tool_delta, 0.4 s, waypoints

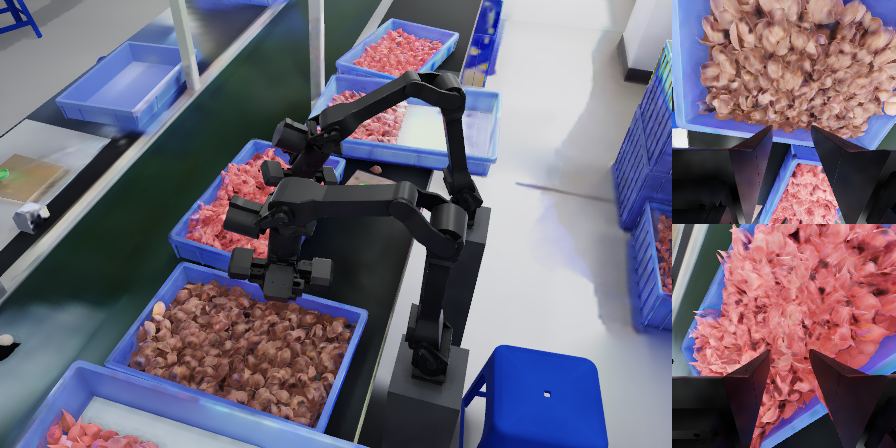R -124 870 1043, -47 87 16, 84 39 36, 43. L -116 821 691, -15 99 5, -99 -15 5, 43. Camera 968, -1 68 73, 100 1 0

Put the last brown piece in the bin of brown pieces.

R516478455488508509505 L500500500500500500499
